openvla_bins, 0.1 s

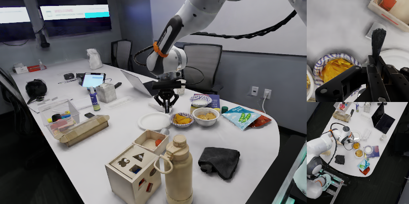R 74 43 932, 8 93 35, -99 4 13, 11. Camera 592, -9 -90 -43

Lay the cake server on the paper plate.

119 130 134 132 134 130 0
